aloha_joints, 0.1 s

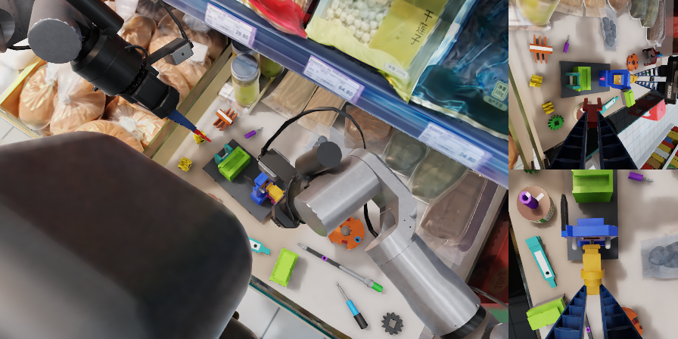R joints -53 -50 56 -115 -64 78 -98, 317 -67 105, 5 26 -96, 98 -18 0, 15. L joints -26 83 -30 -121 104 51 64, 321 172 197, 16 -58 -80, -12 -81 57, 12. Camera 112 -112 886, 28 18 -94, 54 -84 0
[-0.455, 1.455, -0.523, -2.105, 1.811, 0.896, 1.111, 0.11, -0.925, -0.872, 0.978, -2.003, -1.122, 1.353, -1.714, 0.15]

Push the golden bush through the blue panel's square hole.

[-0.320, 1.467, -0.507, -2.111, 1.776, 0.800, 1.378, 0.00, -0.924, -0.872, 0.977, -2.003, -1.122, 1.353, -1.714, 0.00]
